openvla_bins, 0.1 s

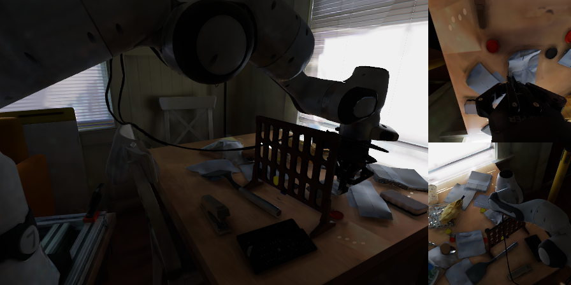R 387 136 706, 1 92 39, -47 -34 81, 8. Camera 392, 0 -95 -31

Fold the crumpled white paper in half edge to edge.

128 128 128 127 128 128 0
